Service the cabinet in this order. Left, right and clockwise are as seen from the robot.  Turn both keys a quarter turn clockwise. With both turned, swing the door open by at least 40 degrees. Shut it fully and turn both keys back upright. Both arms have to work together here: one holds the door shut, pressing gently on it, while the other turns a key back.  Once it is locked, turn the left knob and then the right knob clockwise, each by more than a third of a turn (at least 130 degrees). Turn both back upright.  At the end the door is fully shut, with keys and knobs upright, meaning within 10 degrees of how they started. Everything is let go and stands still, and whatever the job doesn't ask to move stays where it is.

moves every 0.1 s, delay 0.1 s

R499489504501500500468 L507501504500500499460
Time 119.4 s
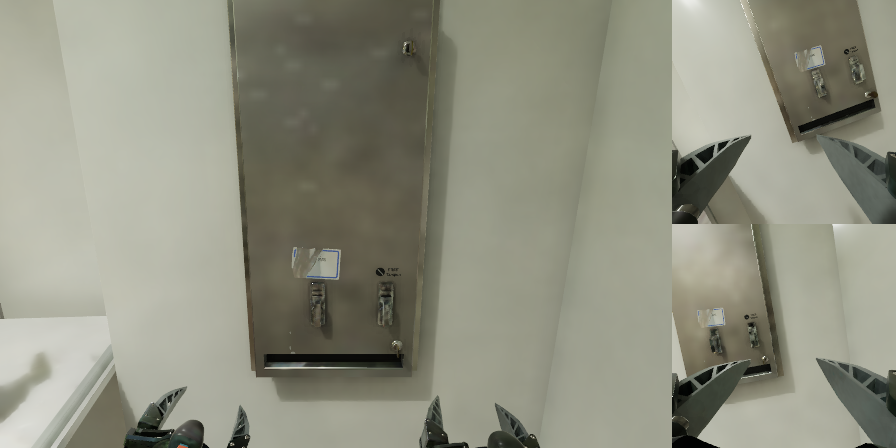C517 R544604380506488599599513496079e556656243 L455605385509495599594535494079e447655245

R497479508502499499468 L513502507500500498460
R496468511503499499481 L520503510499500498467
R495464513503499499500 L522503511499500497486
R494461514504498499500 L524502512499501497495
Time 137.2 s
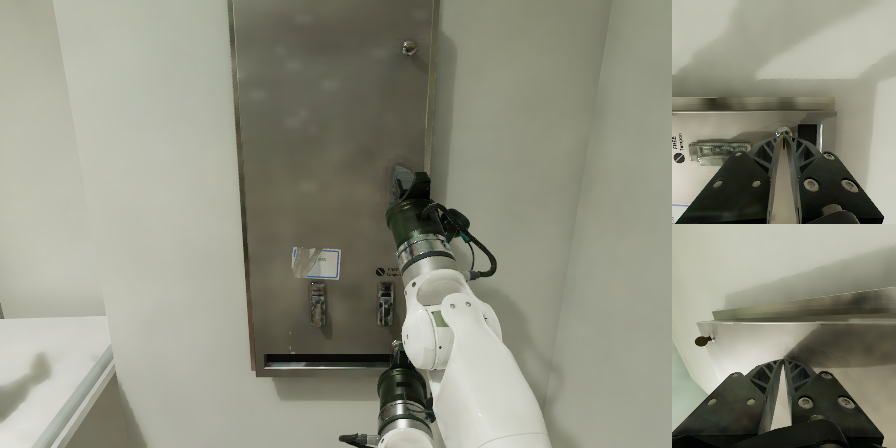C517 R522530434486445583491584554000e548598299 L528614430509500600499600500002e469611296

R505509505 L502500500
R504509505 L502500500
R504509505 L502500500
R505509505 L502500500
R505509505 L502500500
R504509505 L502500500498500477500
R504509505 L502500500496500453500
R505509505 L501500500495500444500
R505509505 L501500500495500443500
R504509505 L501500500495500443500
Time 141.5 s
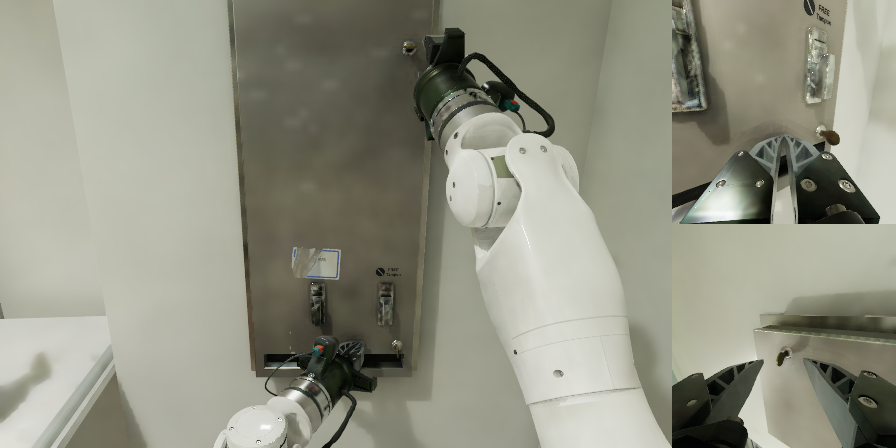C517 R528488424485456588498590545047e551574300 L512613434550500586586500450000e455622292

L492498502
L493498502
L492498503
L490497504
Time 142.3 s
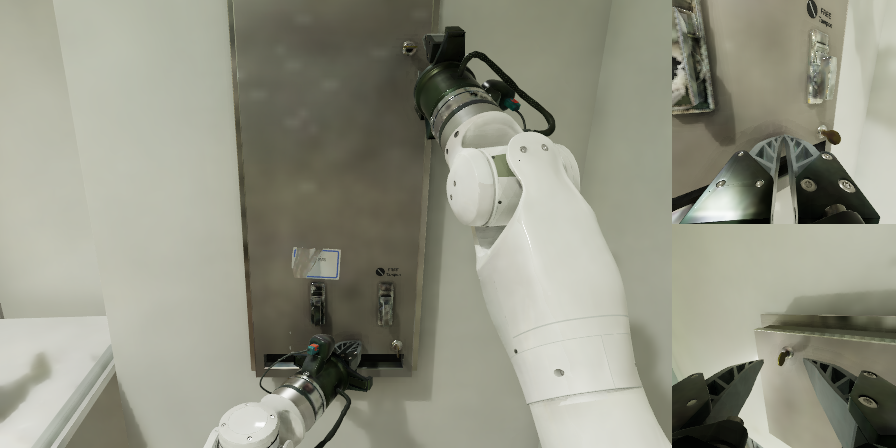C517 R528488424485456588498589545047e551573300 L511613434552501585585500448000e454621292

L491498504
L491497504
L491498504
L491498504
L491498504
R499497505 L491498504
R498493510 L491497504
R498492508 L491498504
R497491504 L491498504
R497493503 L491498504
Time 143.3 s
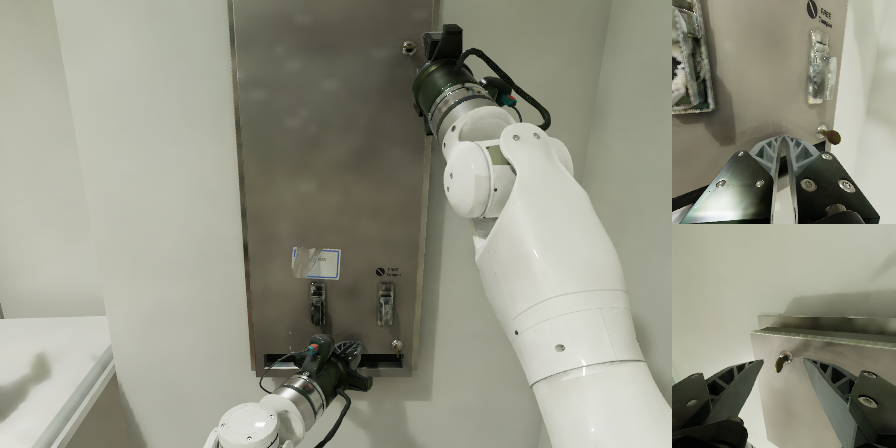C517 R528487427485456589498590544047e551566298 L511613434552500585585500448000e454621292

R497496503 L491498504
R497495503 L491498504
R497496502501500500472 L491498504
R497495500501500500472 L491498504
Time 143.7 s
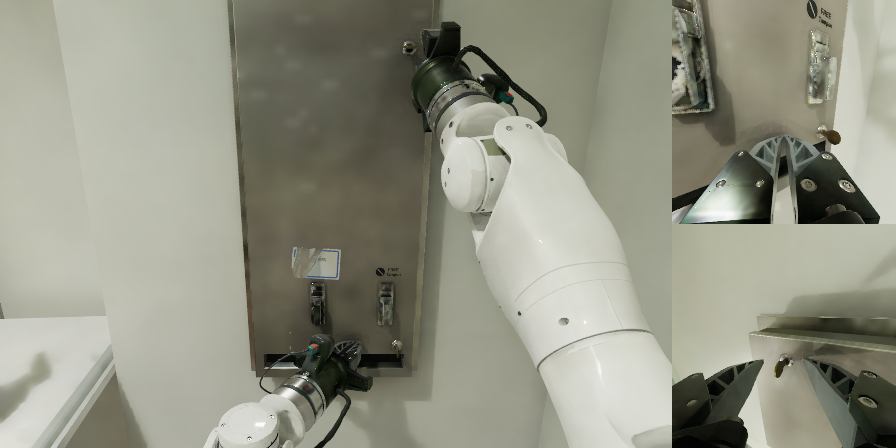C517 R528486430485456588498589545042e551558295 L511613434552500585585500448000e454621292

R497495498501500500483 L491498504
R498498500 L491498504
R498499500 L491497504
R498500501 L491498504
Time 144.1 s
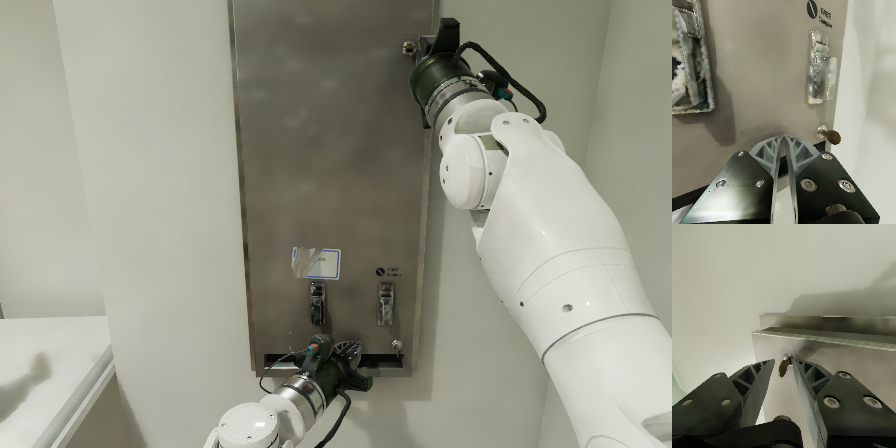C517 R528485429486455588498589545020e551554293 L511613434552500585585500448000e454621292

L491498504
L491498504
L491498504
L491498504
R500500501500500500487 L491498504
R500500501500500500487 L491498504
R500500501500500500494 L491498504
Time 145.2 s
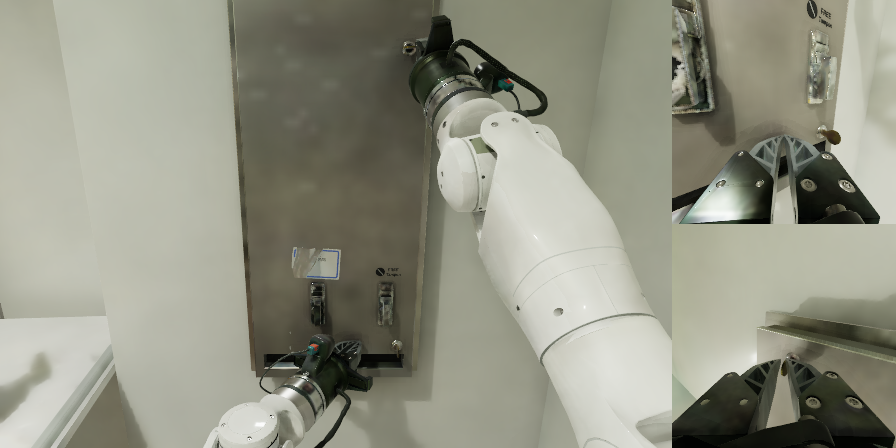C517 R528484429486454588522585548006e550553293 L511613434552500585585500448000e454621292

R501502502507525451500 L491498504
R501503502507525451500 L491498504
R501503502507525451500 L491498504
R502503502507525451505 L491497504
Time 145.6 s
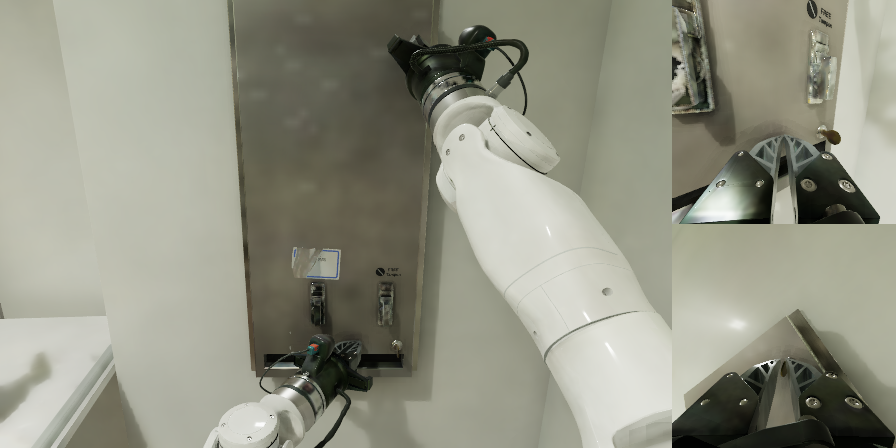C517 R527484429485454588586538534006e550553293 L511613434552501585585500448000e454621292

R502502502507525451500 L491498504
R503502502507526451500 L491498504
R503501502508526451500 L491498504
R502501501505516469500 L491498504
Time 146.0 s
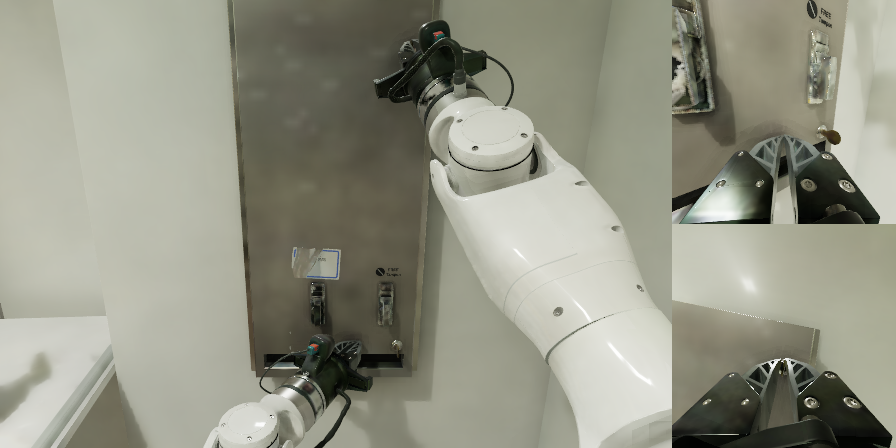C517 R527484429485454588594465498005e549553293 L511613434552501585585500448000e454621292

R503501501502507487500 L491497504
R503500501500503496500 L491498504
R503500501 L491498504
R503501501 L491497504
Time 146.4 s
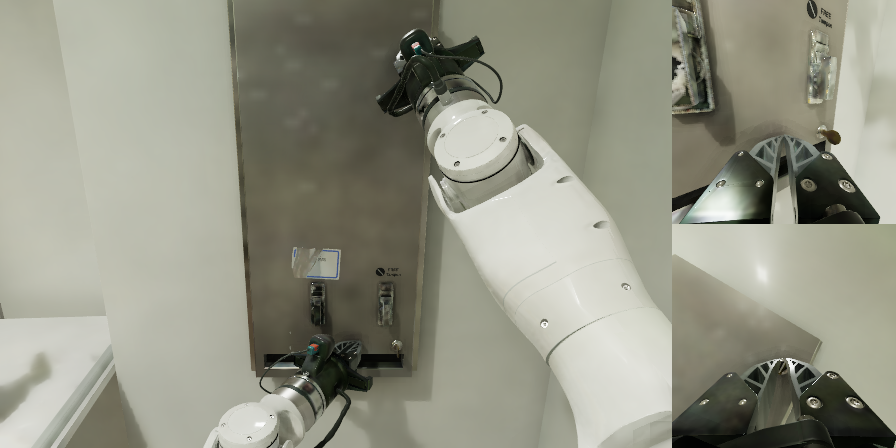C517 R527484429485454588584448487007e549554293 L511613434552501585585500448000e454621292

R503501501 L491498504
R503501501 L491498504
R503500501 L491498504
R502500501 L491498504
R502501501 L491497504
R502501500502497498540 L493498498
R502501498503494497540 L495498492
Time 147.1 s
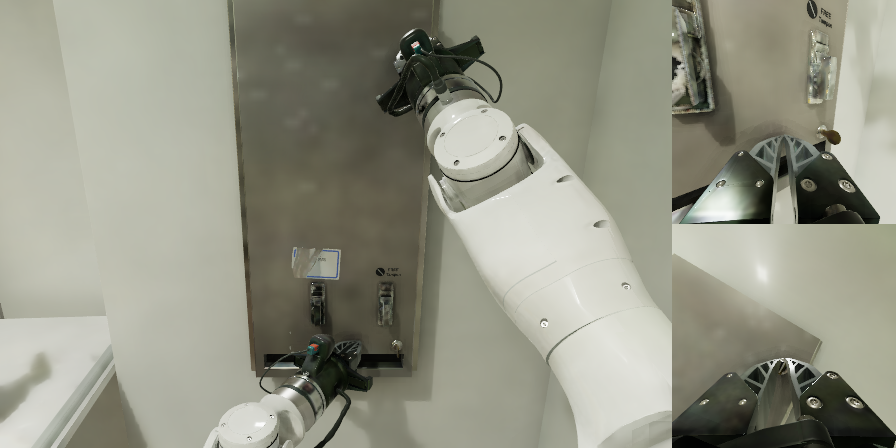C517 R526484429484454587584447487012e550554293 L510613434552501586586500448000e454622292

R507505496502495498540 L493494483501492500500
R510508494502497499540 L494490476500486500500
R510510490499497506529 L494484475501485499540
R509511486496496513514 L493481478501485499540
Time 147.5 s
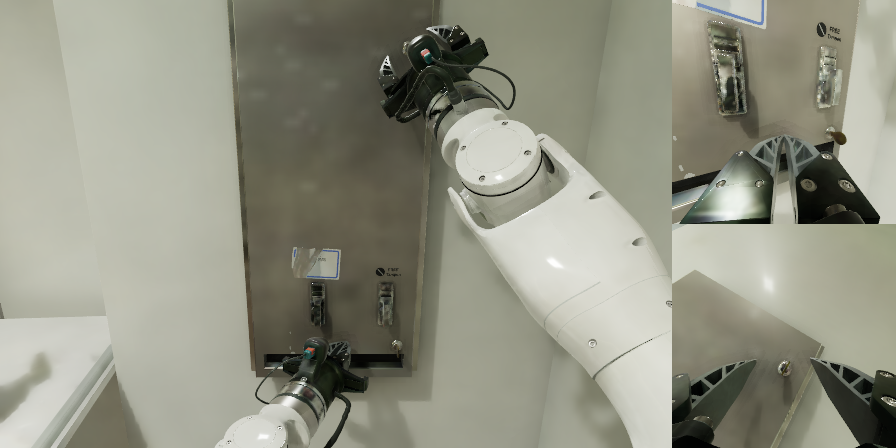C517 R527485426478452585584447492070e563560296 L504610429537501593593500463005e453630286

R505509483496495515500 L487478488501485500540
R504511485496496514500 L484474495501485499520
R502509492497497508500 L489483499501491499507
R501508493498497507500 L493483499501493499500
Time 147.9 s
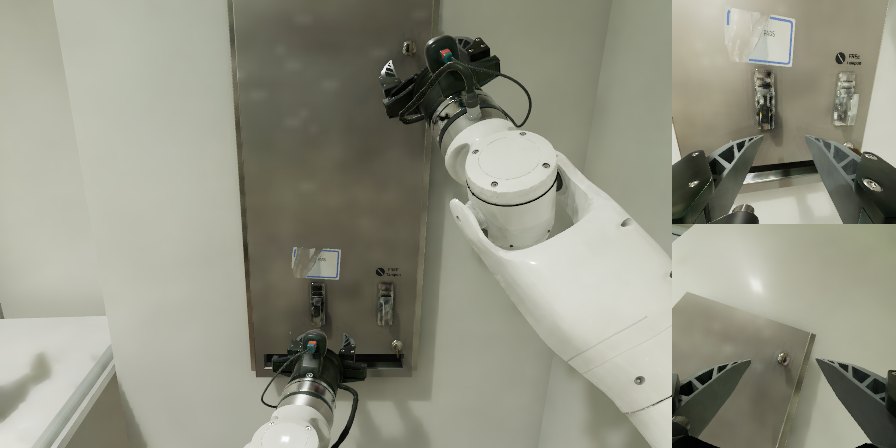C517 R528488420482453586593464499078e573568298 L497602425515500599599500485050e458634284

R503506491498497509500 L488484500500491500500
R501506490498497509500 L491482500501491500500
R501506494498498506500 L495486500501494500500
R500505495498498505500 L499493503
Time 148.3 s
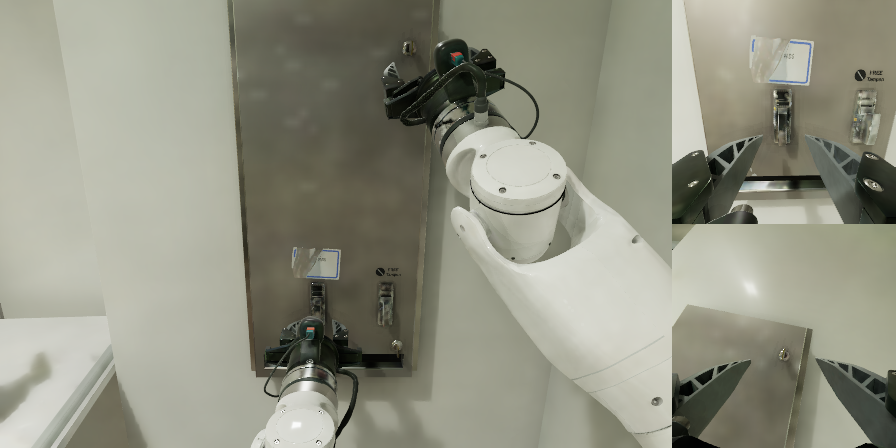C517 R529490416485453587597475503078e575572298 L492597425503500600600500497050e462632285

R501504493498498507500 L498495506500498500500
R500503495499499505500 L499496505
R499503498 L503497505
L503499506
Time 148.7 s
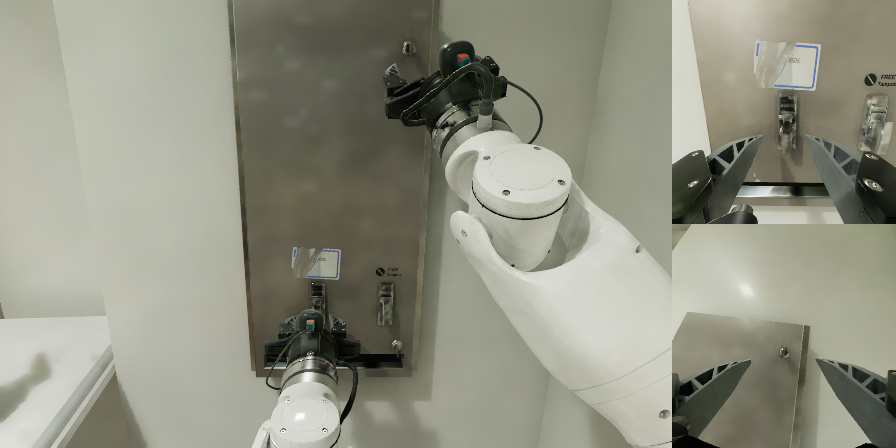C517 R529491414487454588598482505078e575574299 L490595427500500600600500500050e463630286

L503499507
L503499505
L503498505500500500465
L503499506500500500465
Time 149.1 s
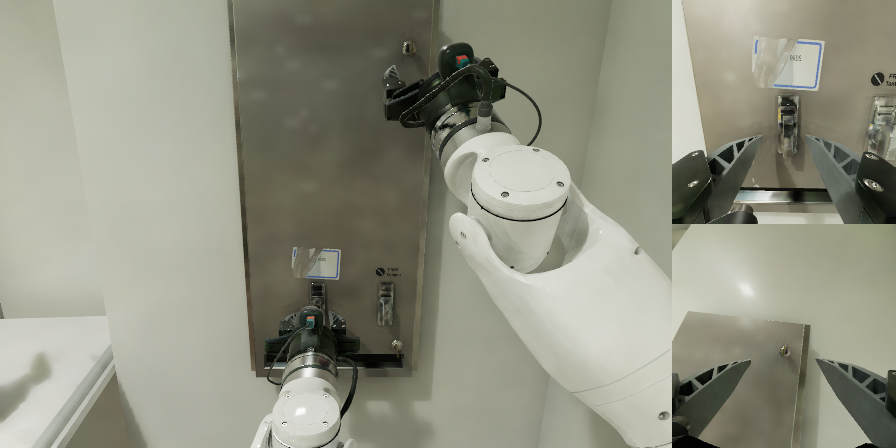C517 R529492414486454588598482506078e576575299 L490595429500500600600500500044e463628288

L503498504500501500479
L503499502
hold
hold
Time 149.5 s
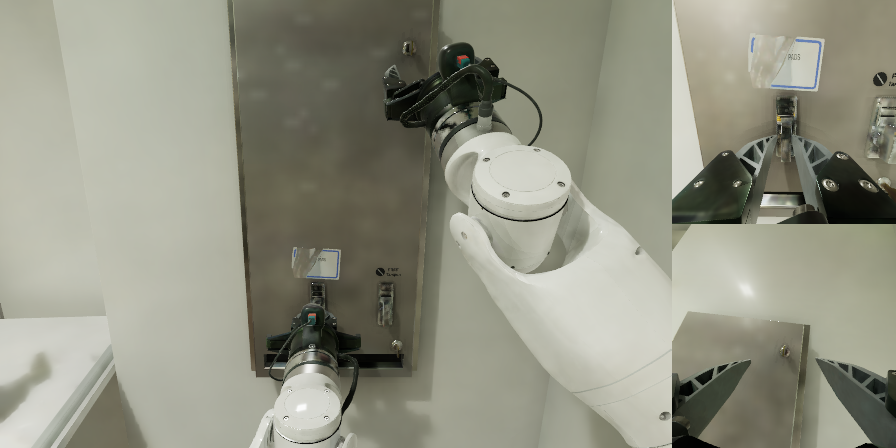C517 R529492414486454588598482506078e576575299 L491595430500501600600500500016e464627289

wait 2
L502499499501500500492
L502499499501500500492
L501499499500500523500
L500500499500500547500
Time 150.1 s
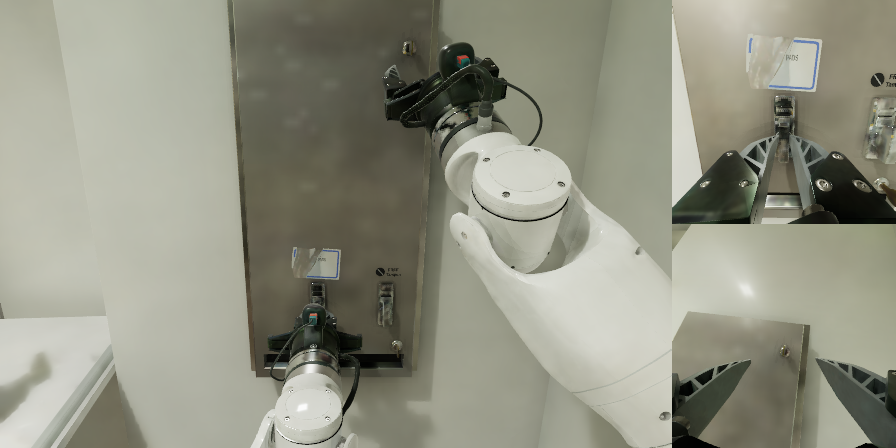C517 R529491414486454588598482506078e576575299 L491595430501500600600506499011e462626289

L500500499500500557500
L501499499501500557500
L500499500501500557500
L500499500500500557500
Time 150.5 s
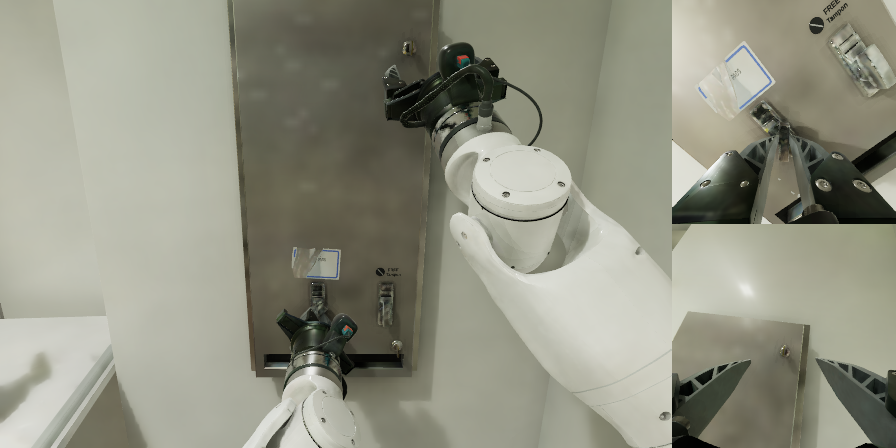C517 R529491414486454588598482506078e576575299 L492595430501500600567574499011e449617293

L501499500500500557500
L500498500501500557500e481457508
L500498500501500557500e487456506
L500498500501500557500
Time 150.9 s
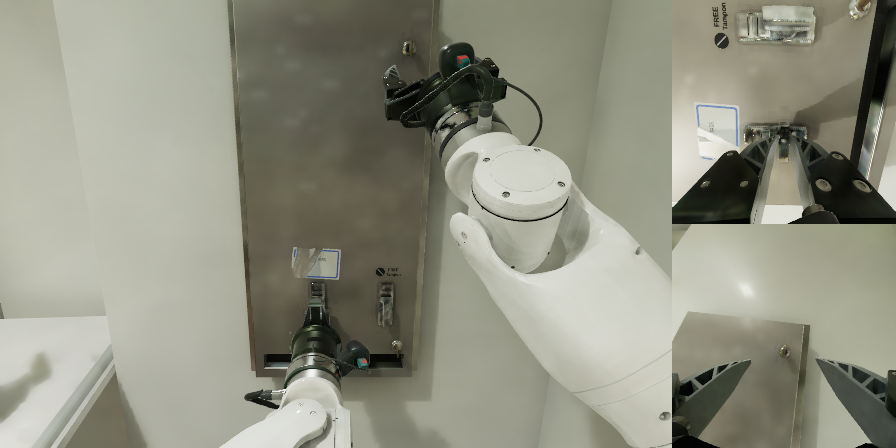C517 R529491414486454588598482506078e576575299 L491595430500501600492600499011e439600297

L500498500500500557500
L500498500500500557500
L500498500501500534500
L500498500501500511500
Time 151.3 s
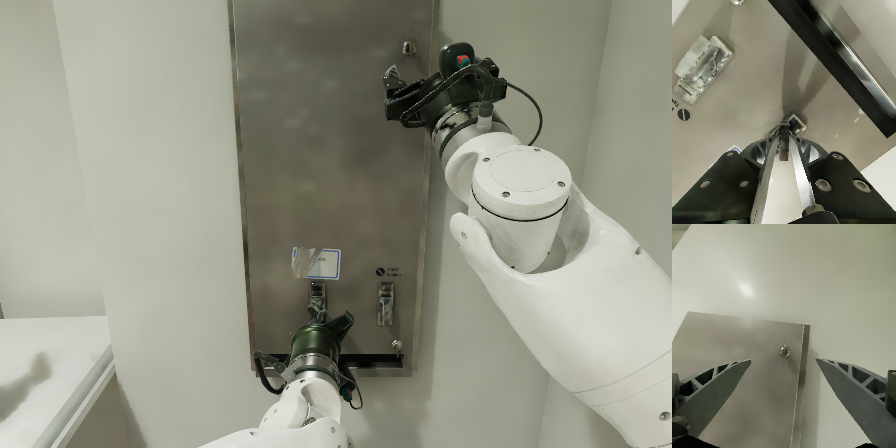C517 R529491414486454588598482506078e576575299 L491595430500500600426567499011e438584298

hold
hold
hold
L500499498500500500540
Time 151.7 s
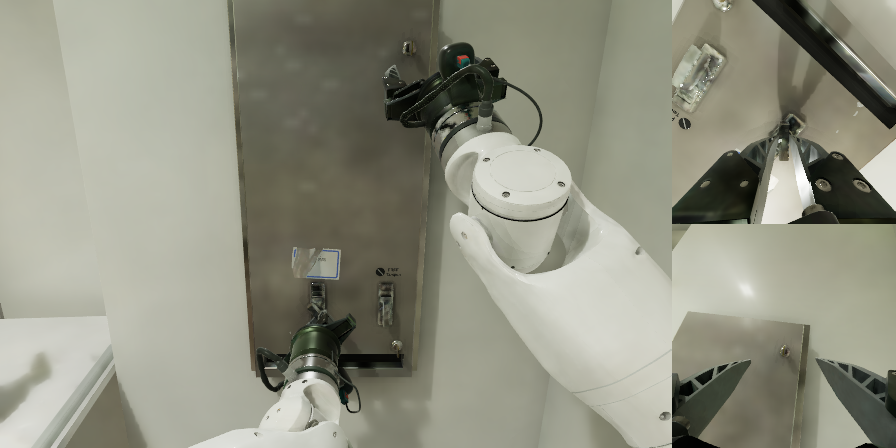C517 R529491414486454588598482506078e576575299 L491595430500500600422563500011e438581298

L500499497500500500540
L501501488500501493527
L501502480500501486508
L502505485499501470500
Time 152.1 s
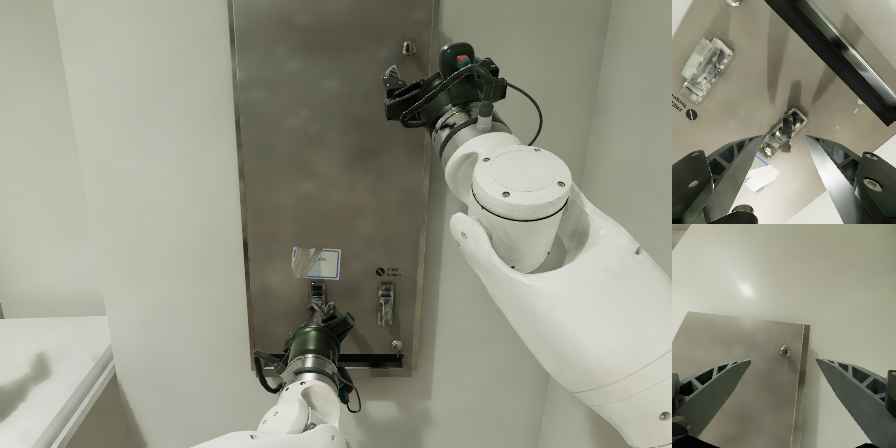C517 R529491414486454588598482506078e576575299 L491593427499499600426568500050e436583297

L504505494499501456500
L500506499498500451500
L498508500498500451500
L499507499499500451500e515561491
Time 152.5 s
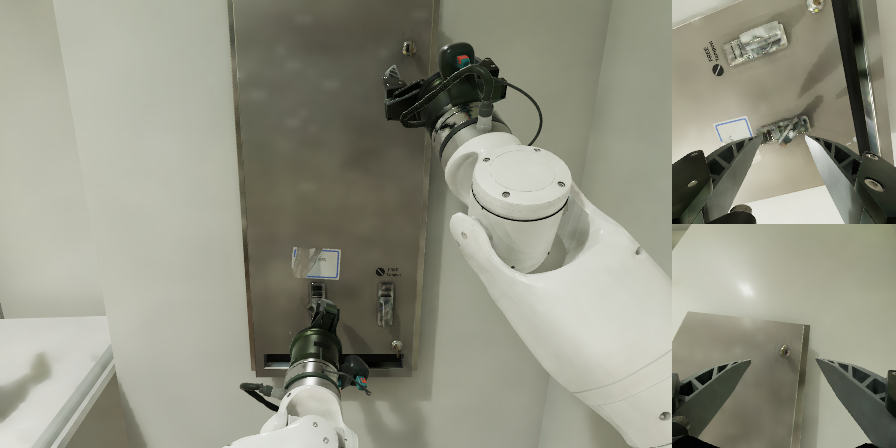C517 R529492414486454588598482506078e576575299 L492593425500499600478597501051e434596296

L499508499498500450500e523562489
L497511500497500448500
L497509500499500449500
L498508500499500450500
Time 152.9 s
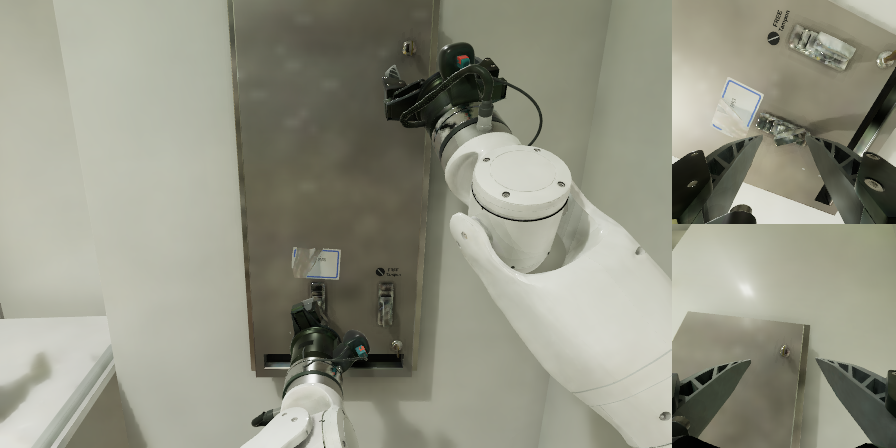C517 R529492414486454588598482506078e576575299 L492593425500499600547588501051e444617292

L497509500498500451500
L511507500498500463500
L526507500499499476500
L537505499499500481500
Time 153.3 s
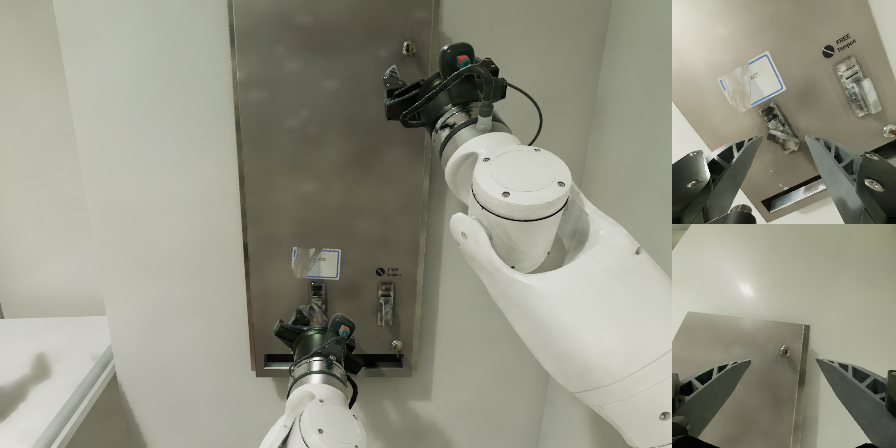C517 R529492414486454588598482506078e576575299 L495593425500499600588547501051e459628288

L538506499499501481500
L536505500499501481500
L535506500499500482500
L522504500499500489500
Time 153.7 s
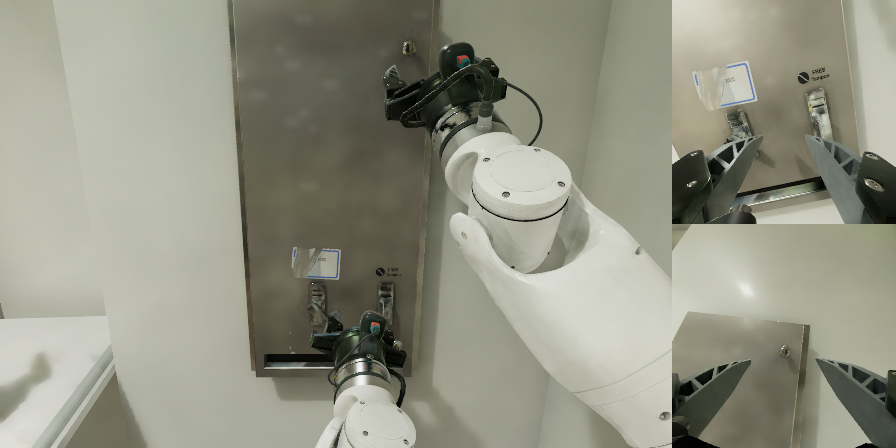C517 R529492414486454588598482506078e576575299 L510594425500499600597522500051e474627287

L519503500499501490500
L518502501499500489500
L522502500499500489500
L515501500500500492500
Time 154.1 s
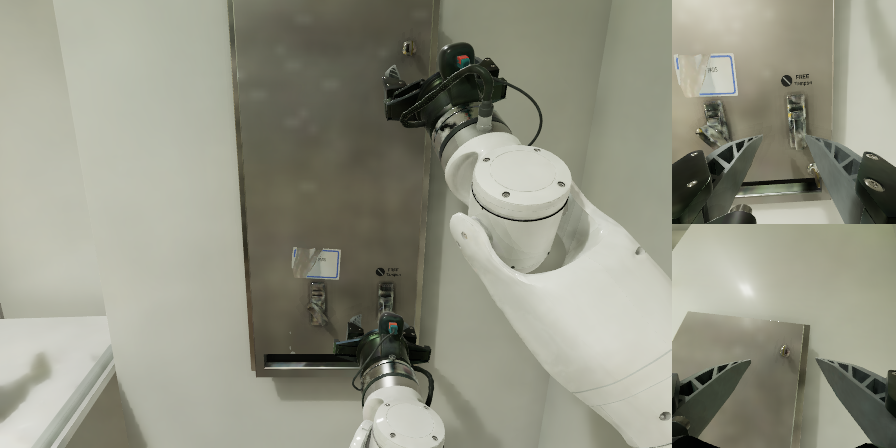C517 R529492414486454588598482506078e576575299 L518595425500500600600507500051e482625286

L509502504500500495500e498493506
L506502507499500497500e494490509
L503499505
L502498505
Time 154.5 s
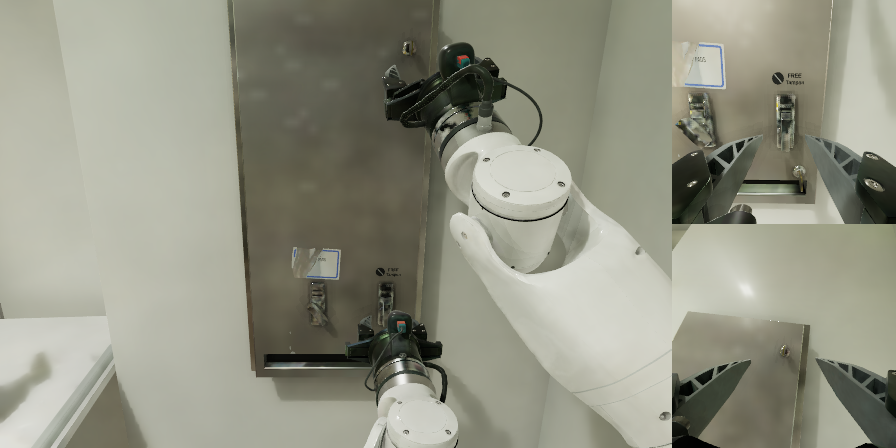C517 R529492414486454588598482506078e576575299 L522595426500500600600500500051e484622287

L500501506
L500501507
L501500505e493494506
L501500505500500499465e493493507
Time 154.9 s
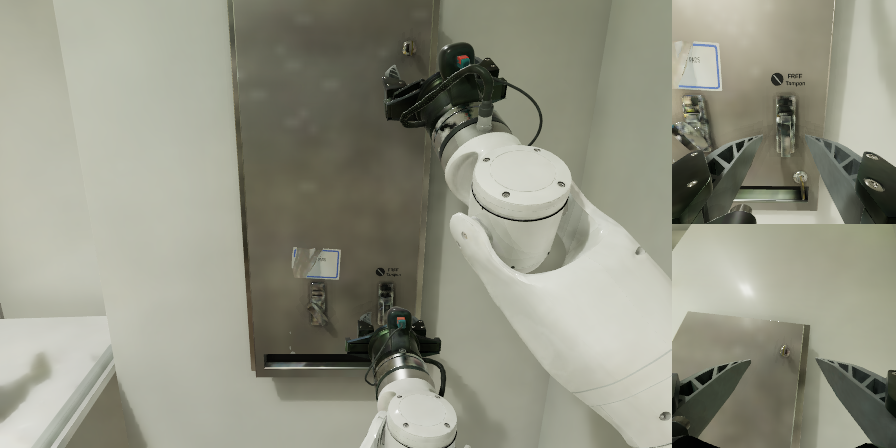C517 R529492414486454588598482506078e576575299 L522595428500501600600500500051e484619289

L499498507501500501465
L500501505500500500478
L500501502500500500495
hold
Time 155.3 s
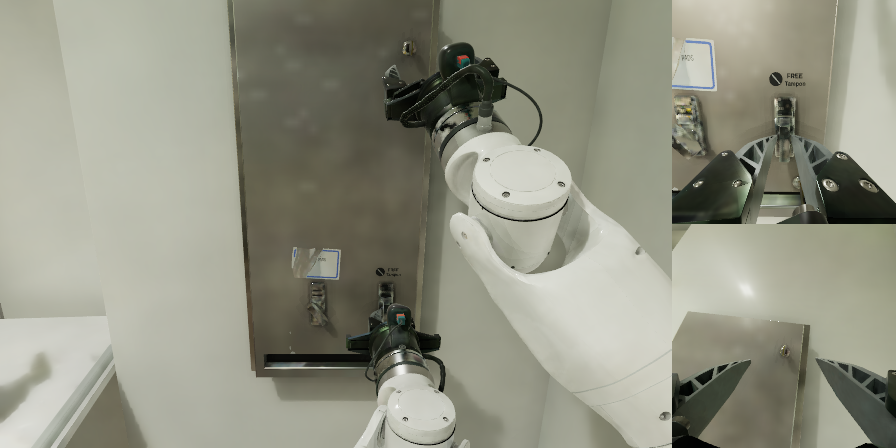C517 R529492414486454588598482506078e576575299 L522595430500500600600500500016e483617291

hold
hold
L500501500500500500493
L500501499500500500493
L500501499500500523500
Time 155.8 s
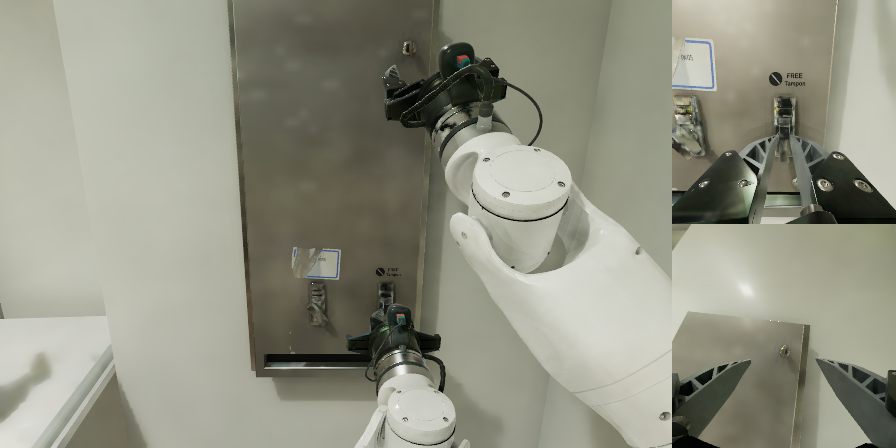C517 R529492414486454588598482506078e576575299 L522595430500500600600500500012e482616291

L500500500500500547500
L500500500500500556500
L500500500500500556500
L500500500501500557500
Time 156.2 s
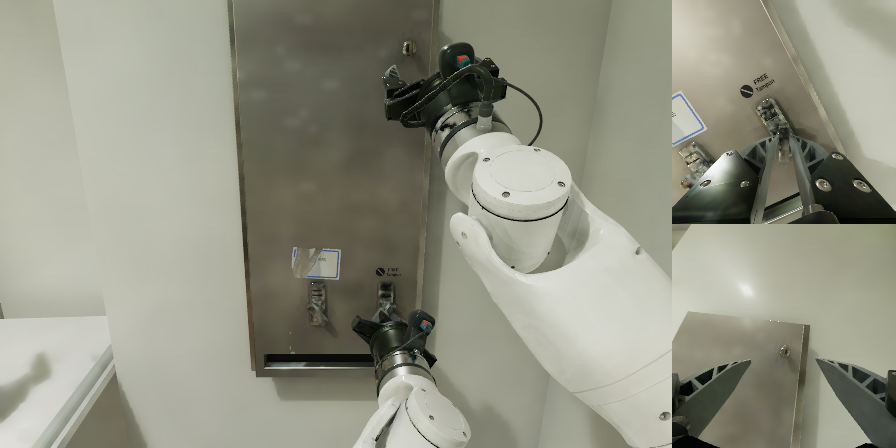C517 R529492414486454588598482506078e576575299 L523595430500501600581559499011e475612295

L500499500501500557500
L500499500501500557500
L500498500501500557500
L500498500501500557500
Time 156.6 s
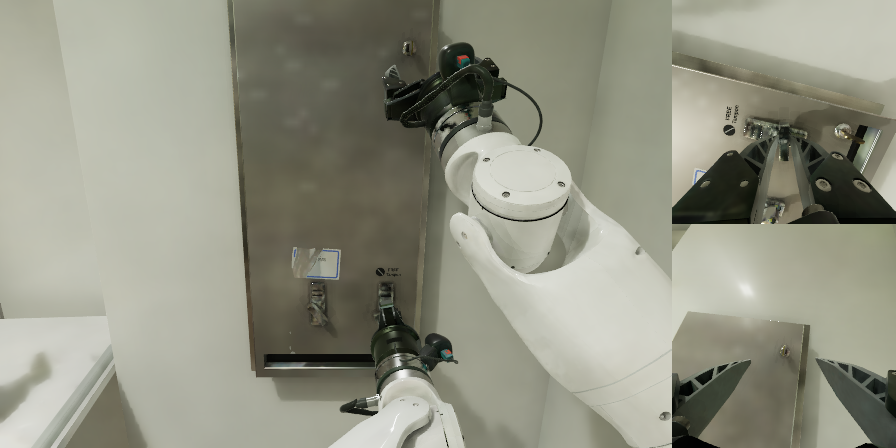C517 R529492414486454588598482506078e576575299 L522595430500500600513599500011e467600300

L500497500501500558500
L500498500501501558500
L499498500501501558500
L499498500501500534500
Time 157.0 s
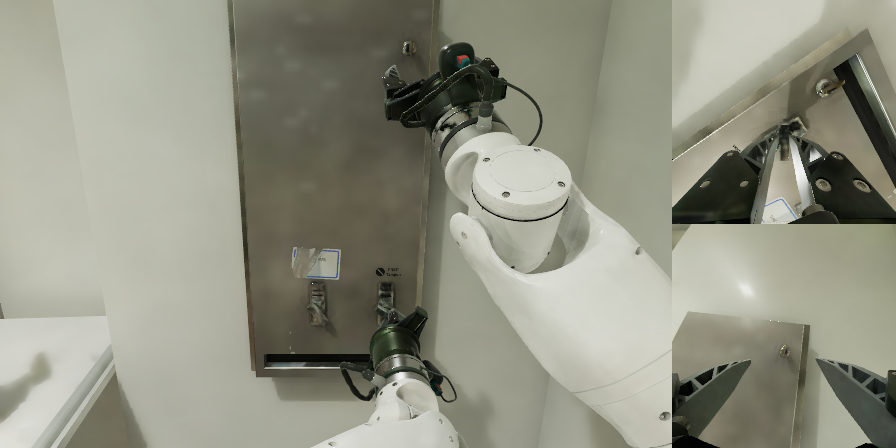C517 R529492414486454588598482506078e576575299 L522595430500500600436577500011e465583301

L500498500500500511500e501497500
Le498504501
hold
hold
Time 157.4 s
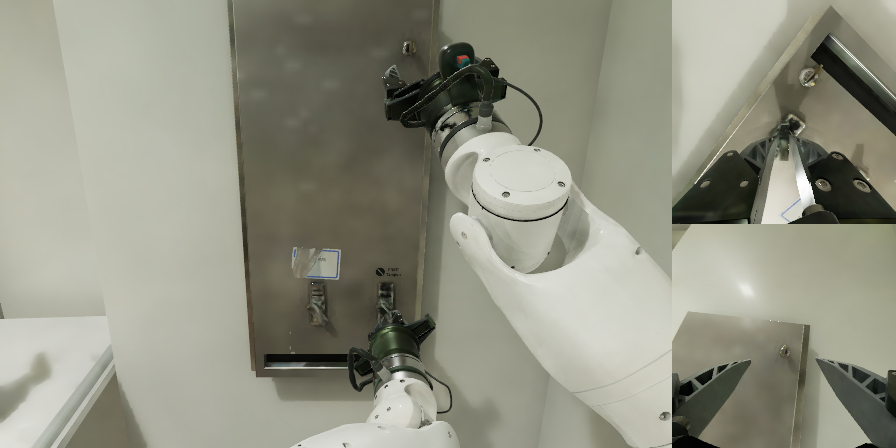C517 R529492414486454588598482506078e576575299 L522595430500501600422563500011e466579301

L500500499501500476500
L500500499501500452500
L500501500499500443500
L500501500499500442500
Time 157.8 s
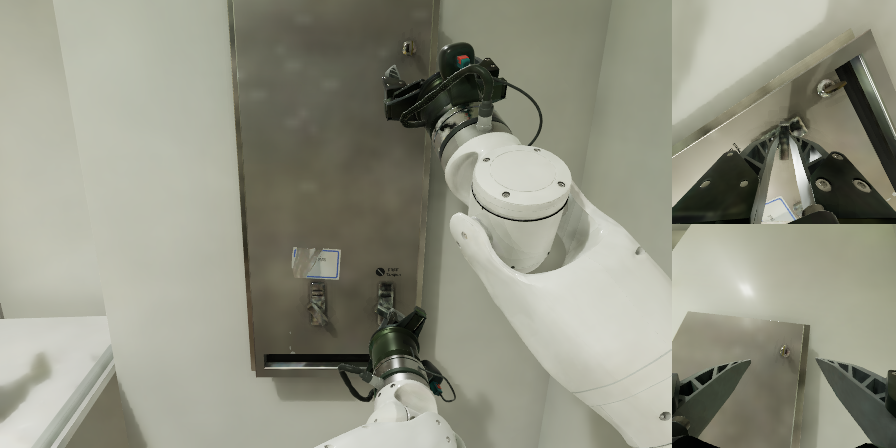C517 R529492414486454588598482506078e576575299 L522595430500500600455589500011e465587301

L500501500499500441500
L500501500499500441500
L500501500499500441500e526545484
L500501500500500441500e530538482
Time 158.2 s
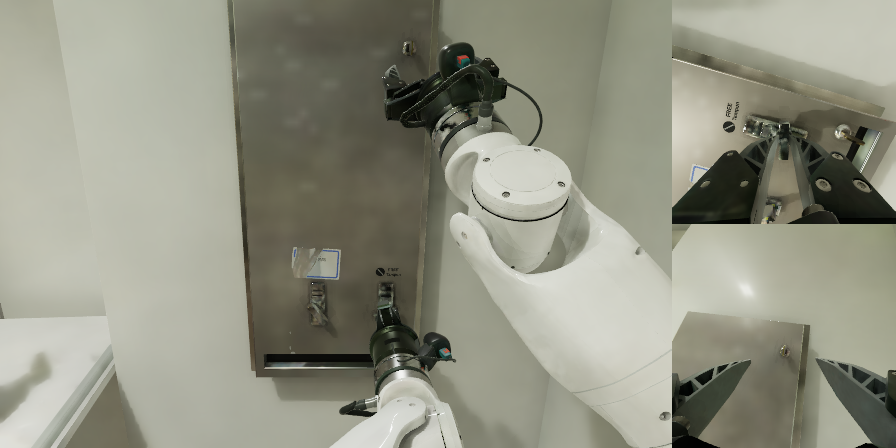C517 R529492414486454588598482506078e576575299 L522595430500500600536593500011e469605298

L500501500500500440500
L500500500500500441500
L500499500500500442500
L500499500500500442500
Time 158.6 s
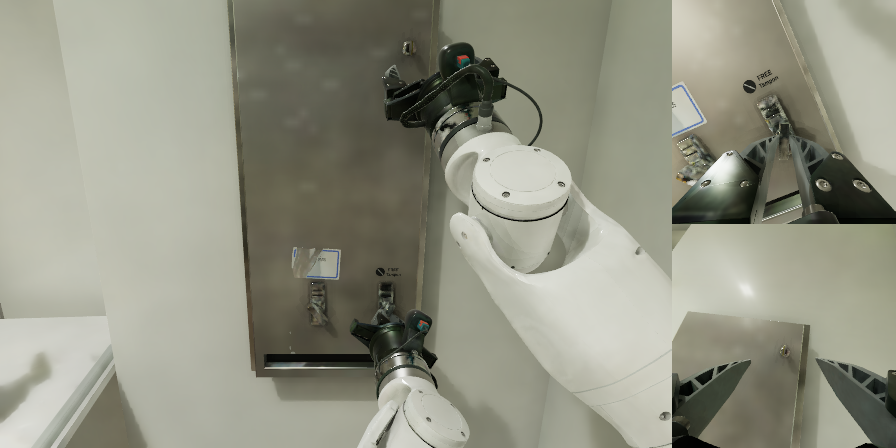C517 R529492414486454588598482506078e576575299 L522596430500500600594535500011e480616292

L499499500500500466500
L499499500500500490500
L499498500
L500498500
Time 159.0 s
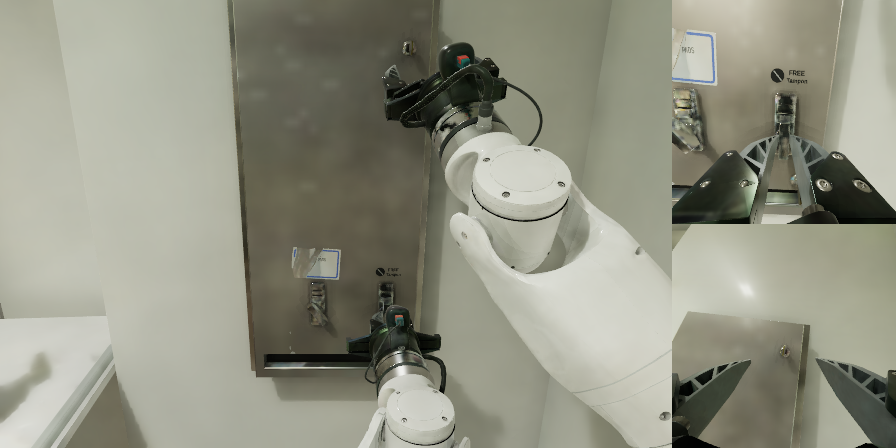C517 R529492414486454588598482506078e576575299 L522596430500501600600497500012e486617289

L500498500
L500498500
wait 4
L500499498501500500540
L500499497501500500540
L500503488499500507527
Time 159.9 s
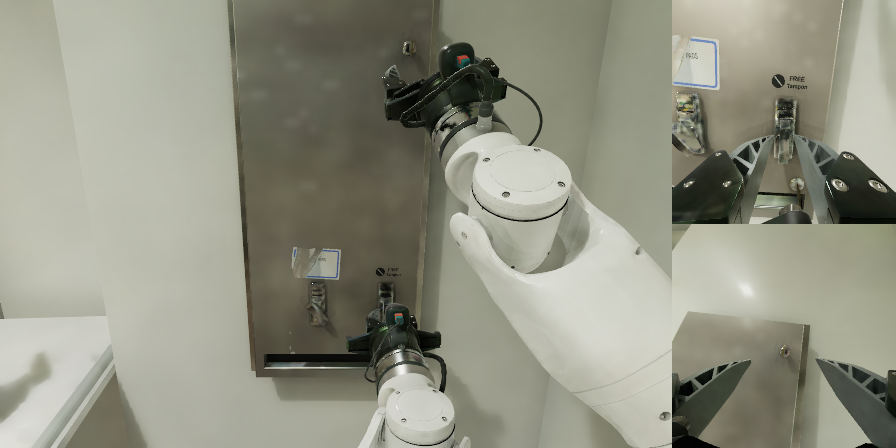C517 R529492414486454588598482506078e576575299 L522594430500499600600495500034e485618289

L500505480499500514507
L500504486500501530500e474508505
L501505496499500544500e467494515
L500501500500500551500
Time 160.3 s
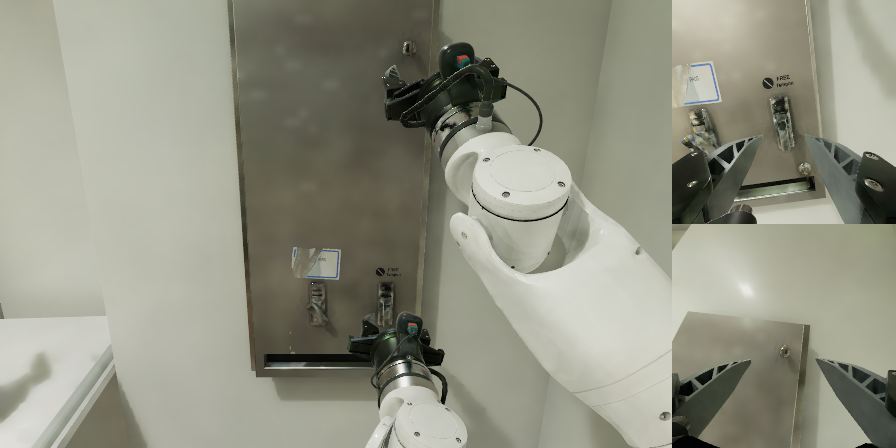C517 R529492414486454588598482506078e576575299 L522595425500500600597526500050e479621289

L503497500501501551500
L499499500501500551500
L499499501501499550500
L499498501501499550500
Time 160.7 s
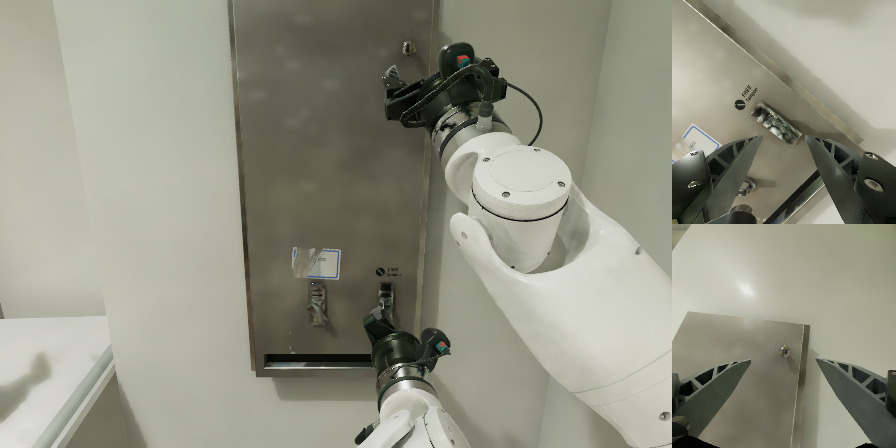C517 R529492414486454588598482506078e576575299 L523596424501501600555584499050e467612296

L497497501501499551500
L494496502501499551500
L494494502502499551500e491453507
L480492501503499538500e482467503
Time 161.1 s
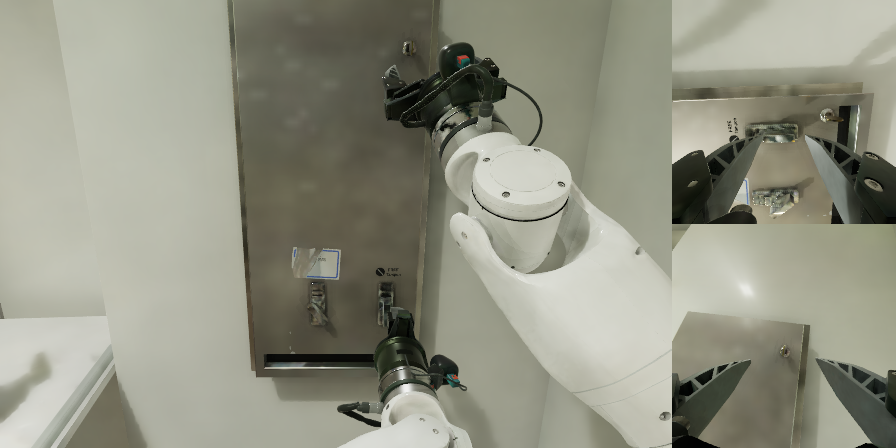C517 R529492414486454588598482506078e576575299 L524597424501502600486599498050e460595301

L465496501501499524500
L457497502500499519500
L460496501501499519500
L461497500501499519500
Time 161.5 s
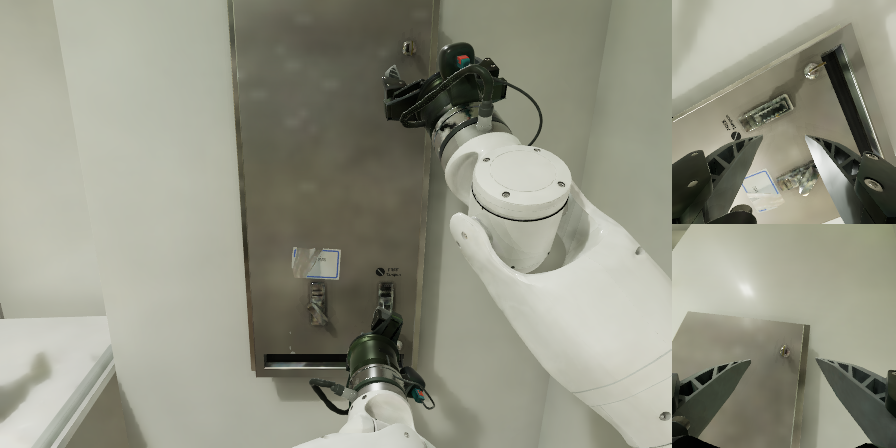C517 R529492414486454588598482506078e576575299 L512595425501501600451587500050e450585301

L461499500501500518500e471490493
L474498501501499511500e480498495
L477501501500498508500
L480500500500500510500
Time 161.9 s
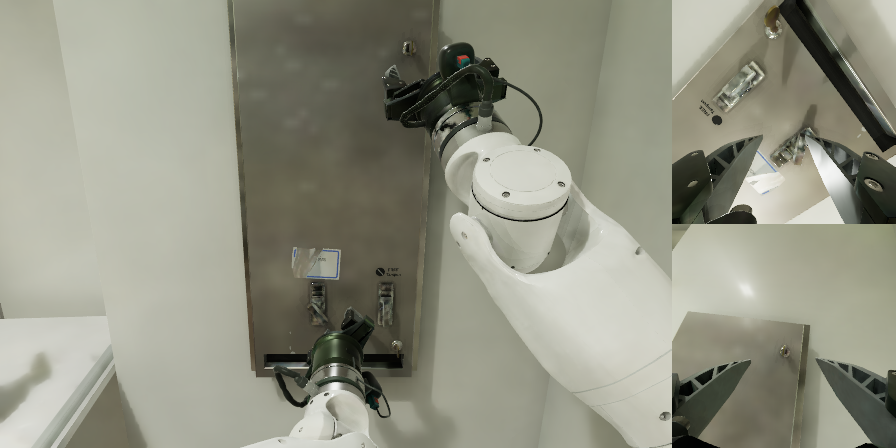C517 R529492414486454588598482506078e576575299 L500595424501500600433574501050e440580299

L473499502500499510500
L480498502500499507500
L488499504500499504500
L490499507500499503500
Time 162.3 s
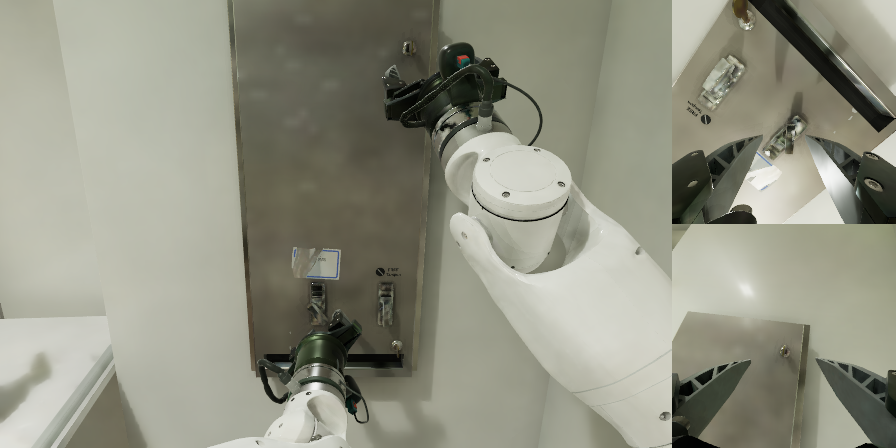C517 R529492414486454588598482506078e576575299 L494595425501500600425566501050e436578297

L490499506e498506500
L493498506e499508501
L494501508
L494501509
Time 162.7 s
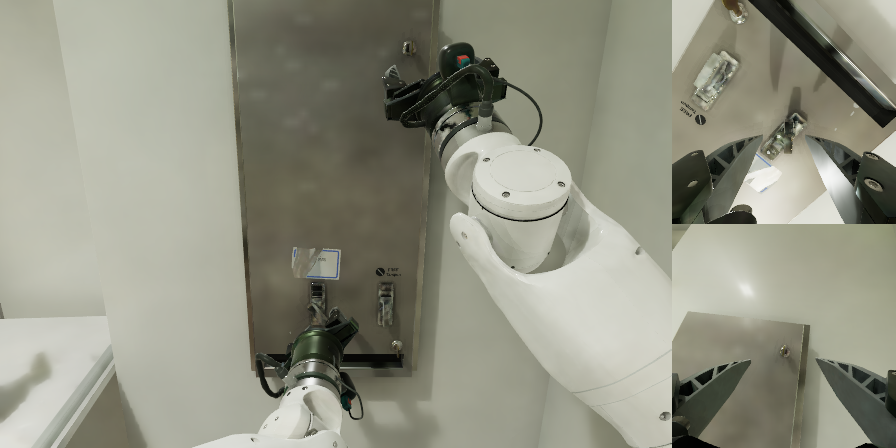C517 R529492414486454588598482506078e576575299 L492595427501500600423564501050e436579297

L496500507
L496501507500499500465
L496501508500499500465
L496501505500499499478
